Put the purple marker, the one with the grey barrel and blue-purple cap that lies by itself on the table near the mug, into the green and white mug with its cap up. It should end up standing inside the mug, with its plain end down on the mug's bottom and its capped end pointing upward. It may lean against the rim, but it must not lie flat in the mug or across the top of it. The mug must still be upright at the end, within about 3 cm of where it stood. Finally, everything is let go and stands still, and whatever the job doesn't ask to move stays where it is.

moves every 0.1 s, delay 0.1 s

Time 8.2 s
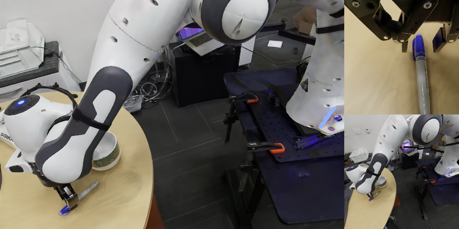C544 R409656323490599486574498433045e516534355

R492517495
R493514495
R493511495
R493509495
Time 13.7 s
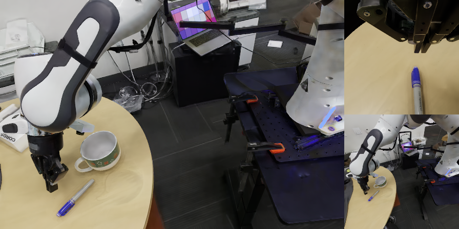C544 R406632324483588457585491448003e518519374

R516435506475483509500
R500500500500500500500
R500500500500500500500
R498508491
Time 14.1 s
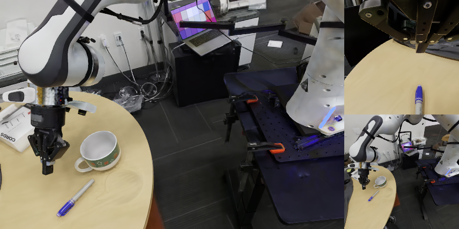C544 R409622328483580443590488457001e521513386

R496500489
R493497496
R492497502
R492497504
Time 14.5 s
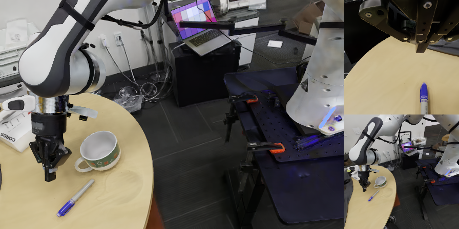C544 R410623324484581444590489458001e520513384

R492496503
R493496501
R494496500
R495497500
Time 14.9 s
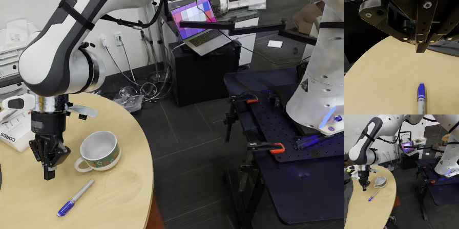C544 R409622325483581444590490458001e520513384

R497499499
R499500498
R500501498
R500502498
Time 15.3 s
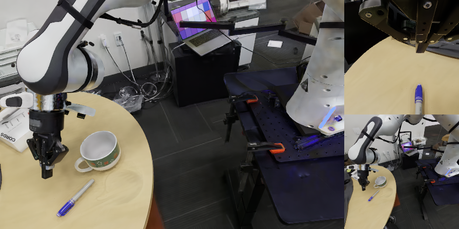C544 R408622325482581444590490457001e520513384

R500502498
R498515495505502498540
R495527491511504496540
R493540489516505495540
R491547487518505495531
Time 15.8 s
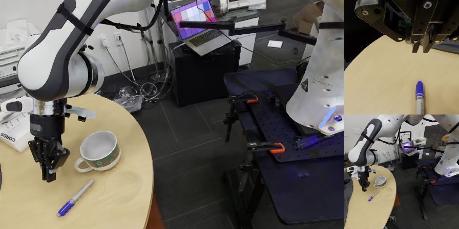C544 R408627324484585449588489454022e519516379

R491541491516504496522
R490542496516505496514
R490545502516505496505
R491539505514504497500
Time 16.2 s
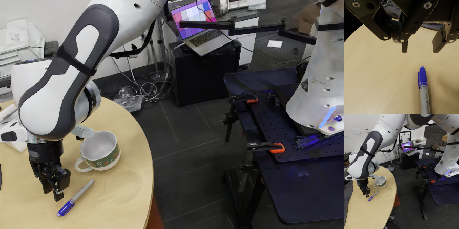C544 R407639320486592463585492448044e517523367

R493538505514504496500
R494535506513504496500
R494532507512503496500
R495528506511503497500
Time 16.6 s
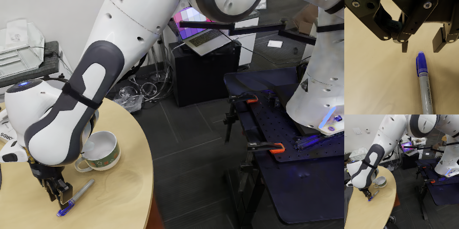C544 R406649319488596475582495443044e516531360

R495522507509502498500
R495518508507502498500
R496516509506501498500
R497514509506501498500
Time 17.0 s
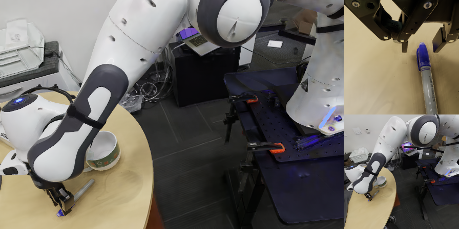C544 R406655319489597480581497442044e515537356

R497514509506501499500
R498513509505501499500
R499513508504500499500
R499513509504500499500
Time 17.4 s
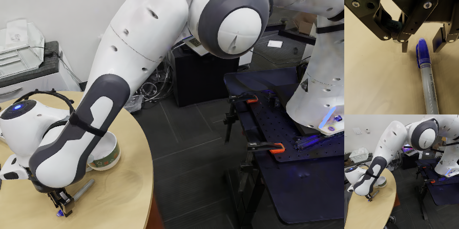C544 R405657319489598482581498441044e515540355

R499510510503500499500
R499508510503500499500
R499505509503500499500
R499504509503500499500
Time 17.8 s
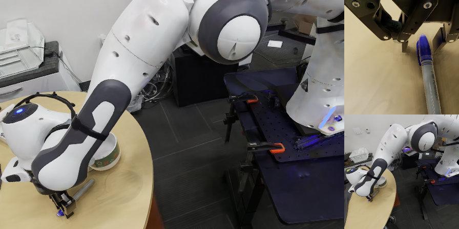C544 R405659319490598483581498441044e515542355

R500503509503500499500
R500503509503500499500
R500503508
R500502506
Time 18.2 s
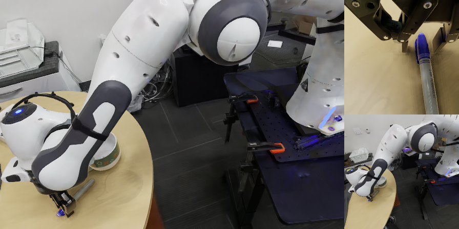C544 R405660320490598485581499441044e515543355

R500502503
hold
hold
hold
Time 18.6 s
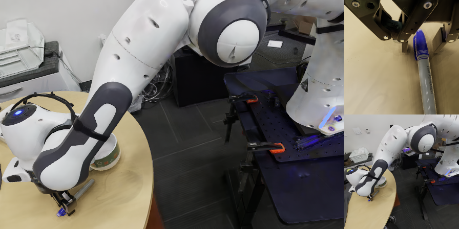C544 R405660321490598486581499441044e515544355

hold
hold
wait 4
R501499499500500500460
R501499499500500500460
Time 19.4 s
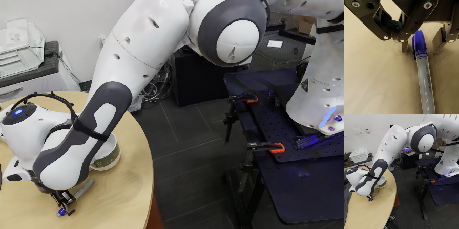C544 R405660321490598486581499441041e515544355

R501499499500500500460
R501499499500500500469
R501499499500500500478
R500499499500500500483
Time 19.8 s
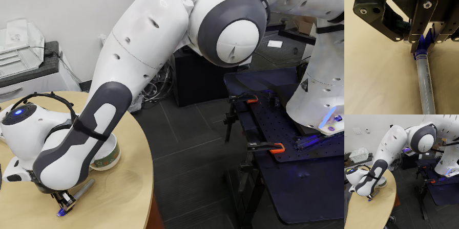C544 R405660321490598486581499441018e515544355

R500499500500500500483
R500499500500500500483
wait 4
R500492500
R500485500
R501470501495499502490
R502458501490498505490
R505447503484496508490
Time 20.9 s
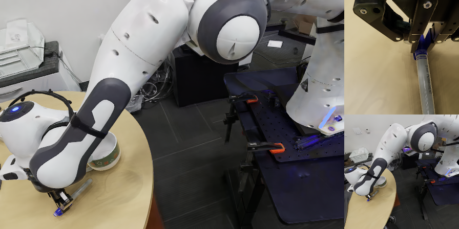C544 R404657320489598484581499441018e515541357

R508440506480494510490
R513437508477494511490
R517436510477493512490
R521438512477493513490
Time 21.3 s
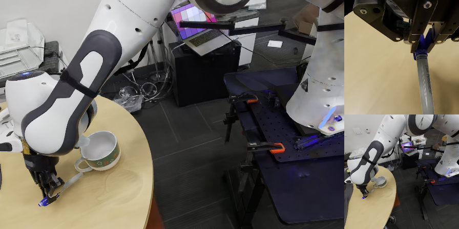C544 R401640321480591464583496444018e516527368

R523440514477493514490
R526444519478494514490
R527448523478495514490
R530456531479495514490
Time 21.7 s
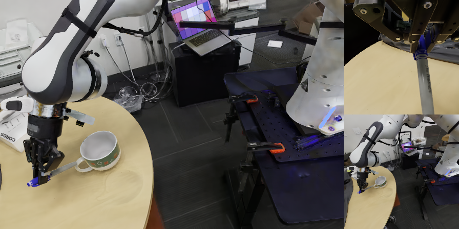C544 R404621324473576441587493451018e520516388

R532464537479495514490
R534479541480496514490
R533493539480496513490
R528502529483496510490
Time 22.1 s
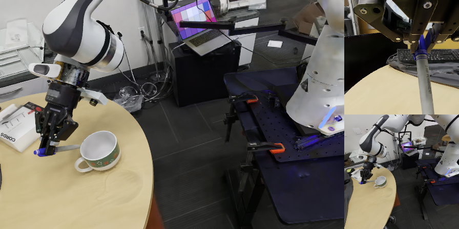C544 R411608336467558426590495456018e529514411

R523509521483497509490
R517511513485497508490
R514511509486498508490
R511510507487498507490
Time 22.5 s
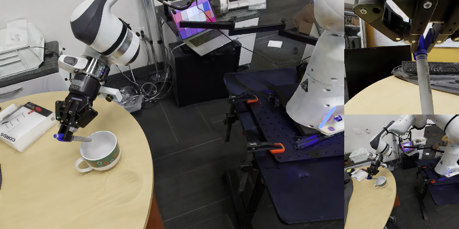C544 R417609346466544417592497461018e537521426

R509508505489499506490
R507507503491499505490
R505506502492499505490
R505506502492499504490
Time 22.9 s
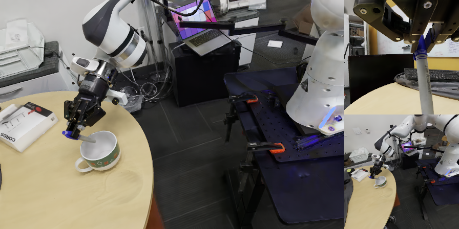C544 R420611349466535413593498463018e540528432

R504507503492500504490
R503507504492500504490
R502507502493500504490
R501506500495500503490
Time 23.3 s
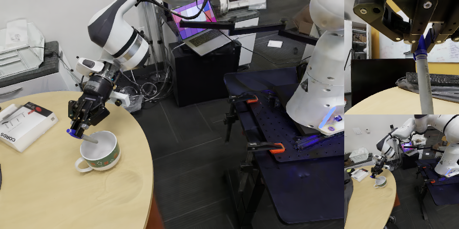C544 R422612351466530411593498464018e542532435

R499505498496500503490
R499504496497500502490
R499503496
R499504496
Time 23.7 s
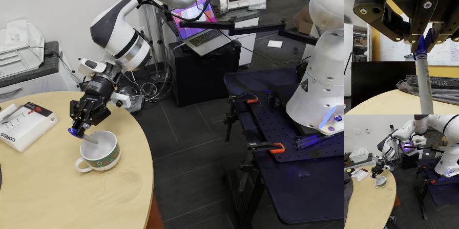C544 R422612351466527410593499464018e542534436

R499504497
R499504498
R499504499
R499503500
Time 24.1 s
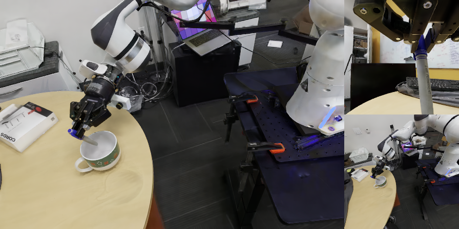C544 R422612350465525410593499464018e542535436

R500503500
R500502500
R501502500
hold
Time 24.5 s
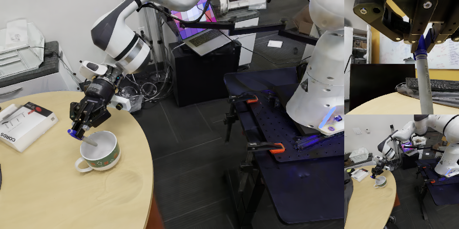C544 R422612350465524410593499464018e542536436

hold
hold
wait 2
R501513501
R501526501
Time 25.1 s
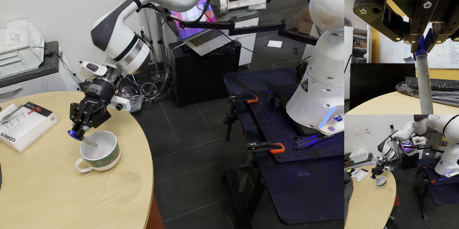C544 R422613350465525410593499464018e541536435

R501536500
R499538499
R497534497
R496526496
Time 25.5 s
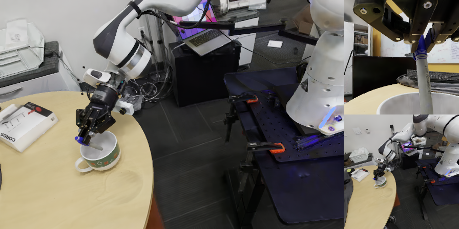C544 R423623351466528410594499465018e540539434

R496522496498501501490
R496519497
R496517497
R497516497
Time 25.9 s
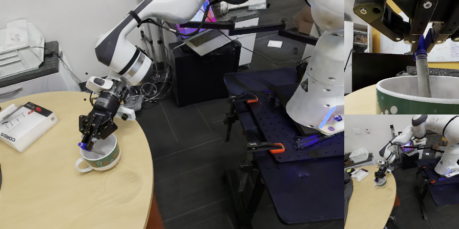C544 R423628351466527410593499464018e539542433

R497515496
R498512496e495510496
R498512496e495509495
R498512496
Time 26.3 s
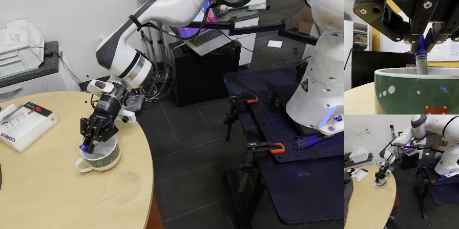C544 R422631351466527410593499464018e538544433

R499512496
R499509496
R499507496
R499505496
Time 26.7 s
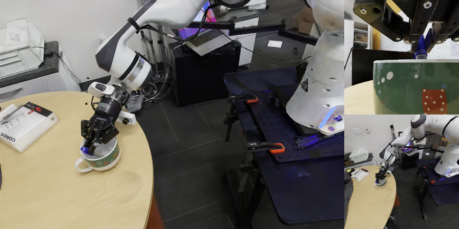C544 R422633351466528410593500464018e537545431

R499505496
R499505496
R500505496
R499504496
R499503497
R498501498
